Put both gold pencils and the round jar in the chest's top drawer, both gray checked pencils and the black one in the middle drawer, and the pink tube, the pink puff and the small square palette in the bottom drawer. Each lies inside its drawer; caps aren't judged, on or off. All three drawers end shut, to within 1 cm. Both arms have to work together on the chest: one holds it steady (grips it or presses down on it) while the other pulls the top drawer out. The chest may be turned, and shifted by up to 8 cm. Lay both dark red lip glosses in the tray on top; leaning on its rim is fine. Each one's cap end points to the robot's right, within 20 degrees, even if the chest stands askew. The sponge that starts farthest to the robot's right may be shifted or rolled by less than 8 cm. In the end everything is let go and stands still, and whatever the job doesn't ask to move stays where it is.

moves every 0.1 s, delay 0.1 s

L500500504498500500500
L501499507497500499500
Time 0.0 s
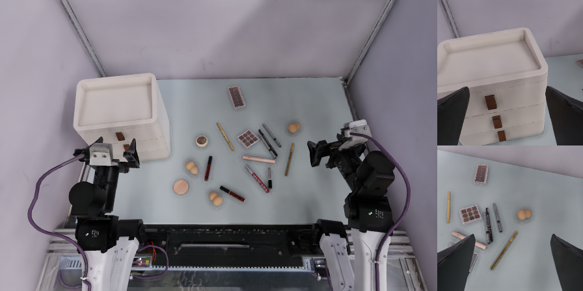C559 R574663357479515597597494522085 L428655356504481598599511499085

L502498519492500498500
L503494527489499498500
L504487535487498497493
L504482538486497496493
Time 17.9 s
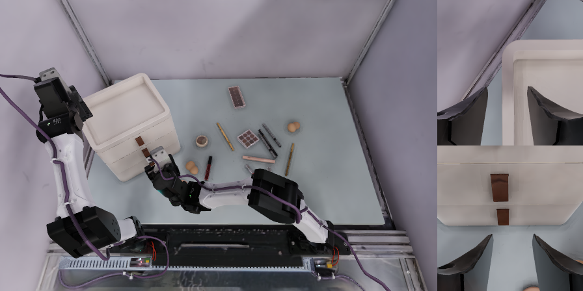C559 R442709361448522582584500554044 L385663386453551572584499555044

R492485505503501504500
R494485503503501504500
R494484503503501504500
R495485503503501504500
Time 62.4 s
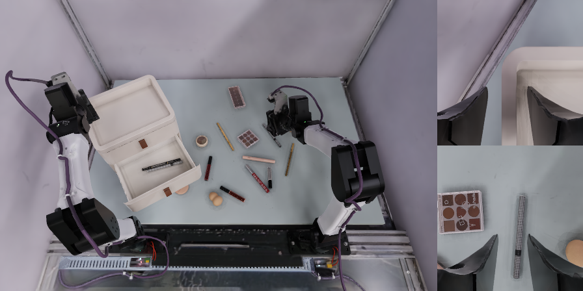C559 R549718408460564566586499552033 L386672391457551575587499550044

R507520506497506500500
R506518505497504499500
R506518505498504499500
R506518505498504499500
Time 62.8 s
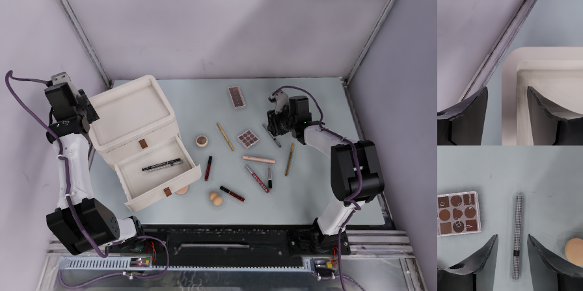C559 R550719408461563567587500550033 L386672391457551575587499550044

R506518504497504499500
R505516503497503499500
R503510502
R501502502
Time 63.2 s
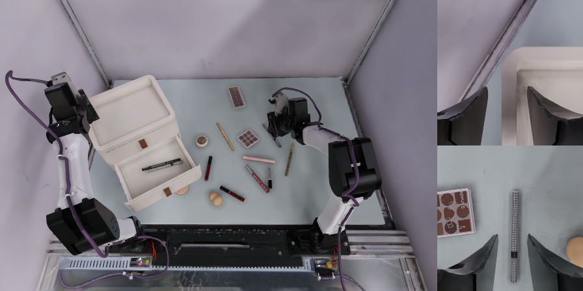C559 R551724409464566566588500548033 L386672391457551575587499550044

R500498502
R499498501
hold
hold
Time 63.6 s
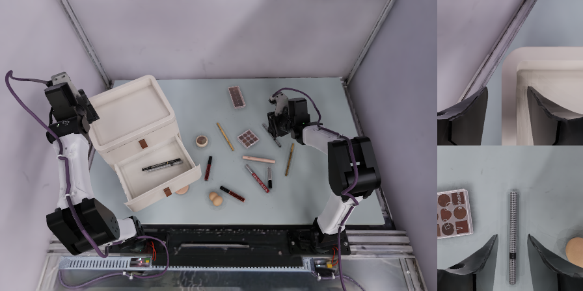C559 R551724409464565567588500547033 L386672391457551575587499550044

R500508500
R500515500
R501521500500501500500
R501520499
R501515500
R500510502
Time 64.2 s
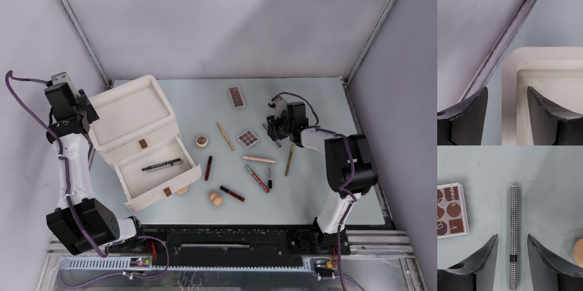C559 R552730408465566566588501547033 L386672391457551575587499550044

R500508503
R500511502
R500509501
R500509500
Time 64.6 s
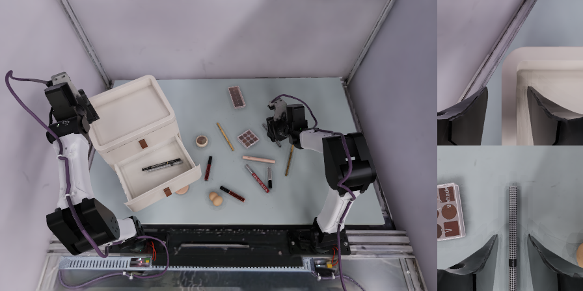C559 R552732409465565567589500547033 L386672391457551575587499550044

R500509500
R500509500
R500507499
R500505499
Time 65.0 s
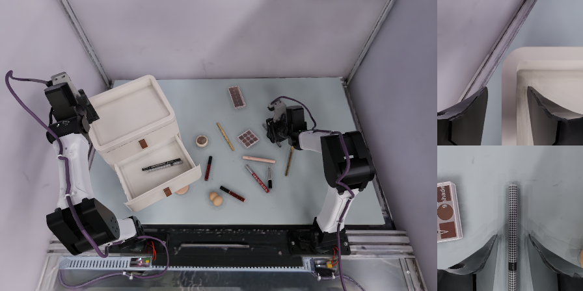C559 R552734409465565567589500546033 L386672391457551575587499550044

R500502499
hold
R500502499
R500502499
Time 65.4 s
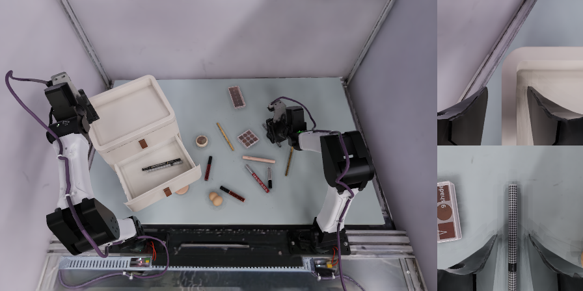C559 R552735409465565567589500546033 L386672391457551575587499550044

R500502499
R500502499
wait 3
R500501499499500500467
R500501499499500500467
R500495499499500500478
R500489498499500500492
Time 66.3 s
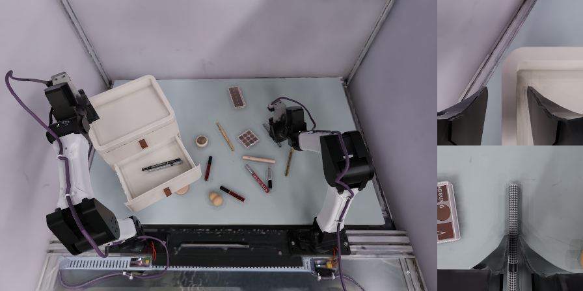C559 R552735410465565568589500546008 L386672391457551575587499550044

R500478498499499500492
R500468498499499500492
R495459496498495500492
R490451498499490501492
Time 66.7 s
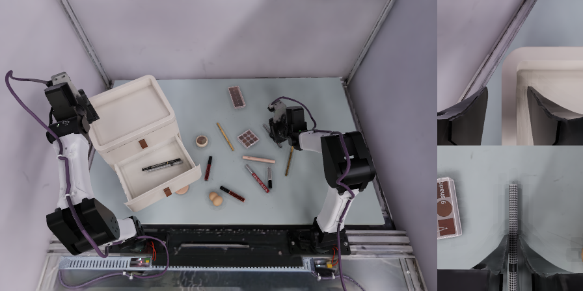C559 R552734407466568565589501546009 L386672391457551575587499550044

R475441495501484502492
R461436489501479503492
R448435479501476503492
R455447482501480502492
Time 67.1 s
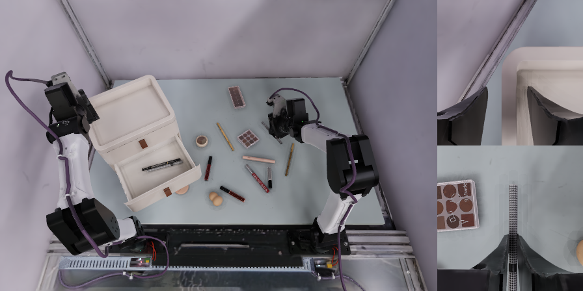C559 R546723406458570558583503555009 L386672391457551575587499550044

R450449477501479503492
R456454478500481503492
R454452478500481503492
R451449478502481504492
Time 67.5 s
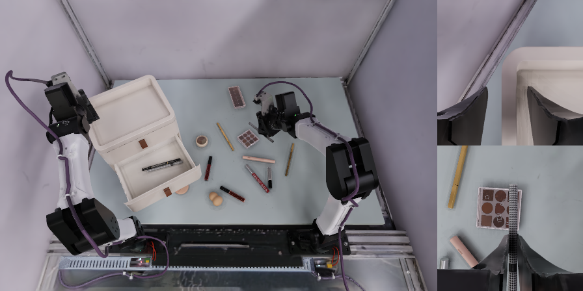C559 R534716401449571548573507568009 L386672391457551575587499550044

R464455483503485504492
R466458482502486503492
R466458481502486503492
R458452480502484504492
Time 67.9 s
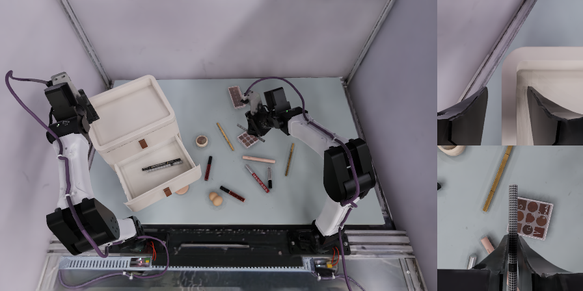C559 R524710396444572541566509575009 L386672391457551575587499550044

R463458483503485504492
R464463481501485504492
R465469479500485503492
R459469477499483503492
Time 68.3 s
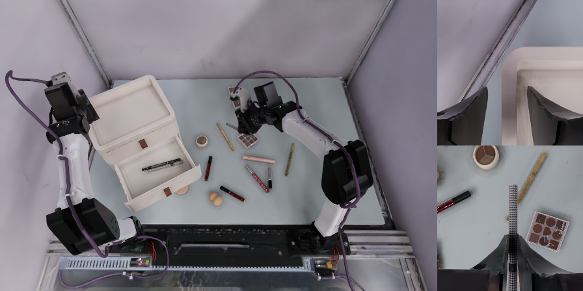C559 R514702393438570535557509582009 L386672391457551575587499550044

R464473480499485503492
R464475478499485503492
R466476476498485503492
R460474473498484503492
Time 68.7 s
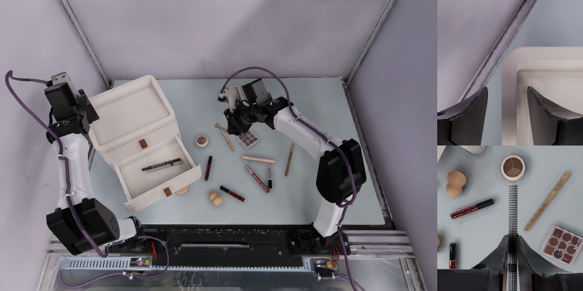C559 R504698388434570527547511587009 L386672391457551575587499550044

R465475476499485504492
R465476474499485504492
R466477473499485503492
R460475471499484503492
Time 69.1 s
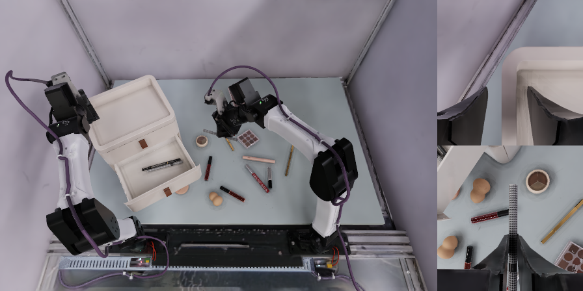C559 R495694383431570518538514592009 L386672391457551575587499550044

R466477473499486504492
R467479470499485504492
R468480470498486504492
R462478468499484504492
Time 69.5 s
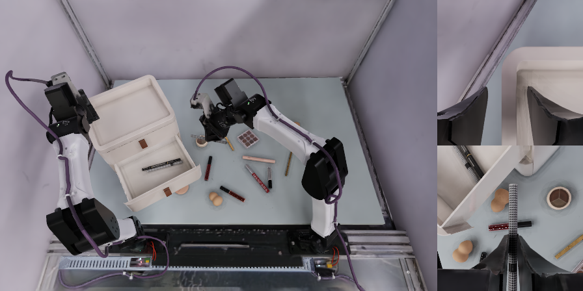C559 R485692377429569510528515595009 L386672391457551575587499550044

R468480472499486504492
R468481468499485504492
R469482468498485504492
R464481467499484504492
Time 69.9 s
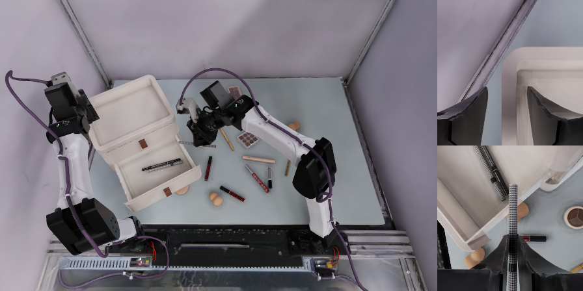C559 R475691371427569501518517597009 L386672391457551575587499550044

R460483462498482504492
R460486459498481504492
R467488463497482504492
R474490468497484504492
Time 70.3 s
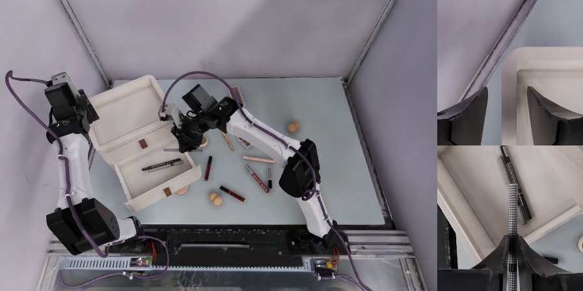C559 R462690363427567490504518598009 L386672391457551575587499550044

R482491474497485504492
R485492477498485504492
R484499479499487504492
R482507480499490504492
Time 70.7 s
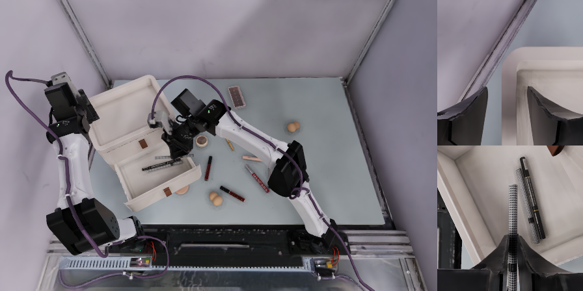C559 R457693359428567482495520598009 L386672391457551575587499550044

R481514479499492504492
R478519481499493504492
R477521484499494504492
R477517487500496505492
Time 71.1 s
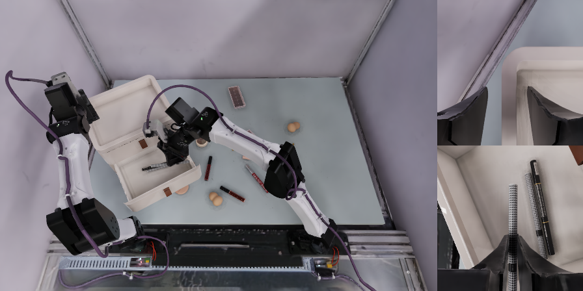C559 R452700356429567479491521597009 L386672391457551575587499550044

R480514488500497505492
R486505490500497504492
R486501492500497504492
R487500493500498504492
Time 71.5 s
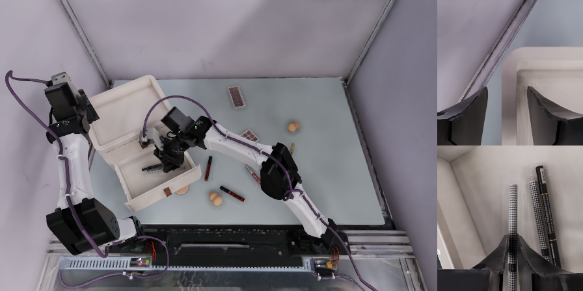C559 R449706354428566478489521597009 L386672391457551575587499550044

R488501493500498503492
R488500492500498503492
R490502491500497503492
R490503491500498502492
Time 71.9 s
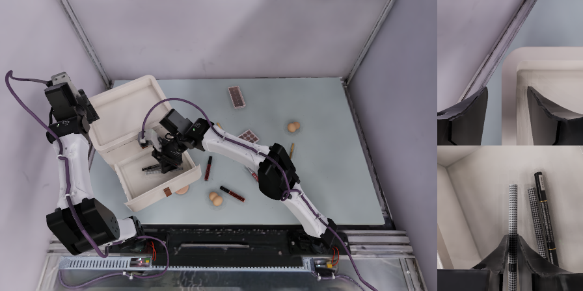C559 R446708354427565478489521597009 L386672391457551575587499550044

R491504492
R492502492
R494501492
R496499493
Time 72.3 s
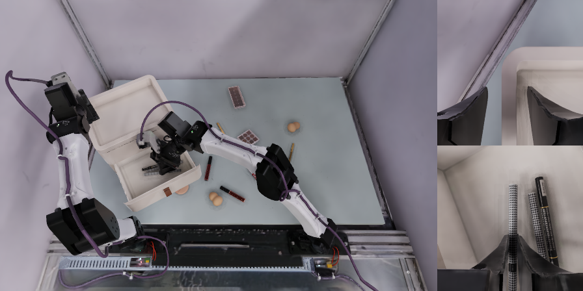C559 R445710354427565478489521597009 L386672391457551575587499550044

R497498493
R497497493
R497497493
R498497494
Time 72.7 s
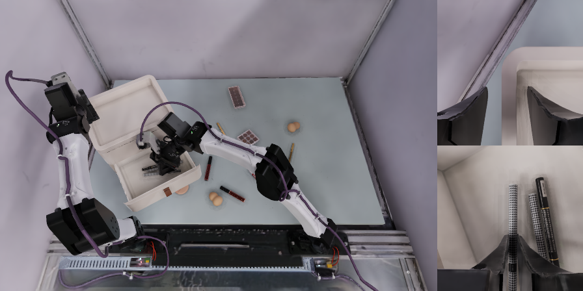C559 R445710353427565478489521597009 L386672391457551575587499550044

R498497495
R499497497
R500497499
R500497500
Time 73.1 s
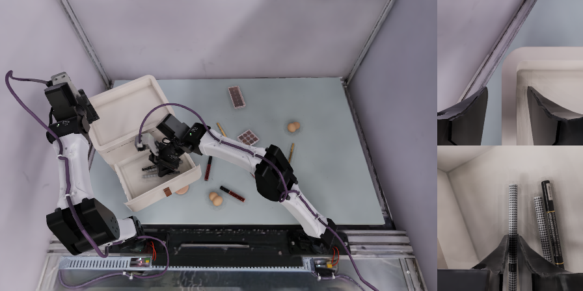C559 R444710352427565477488521597009 L386672391457551575587499550044

R500497500
R500497500
R500497500
R500497500
R500497500
R500497500
R500497500
R500498500
R500498500
R500498501
R500498501500500500514
R500498501500500500514
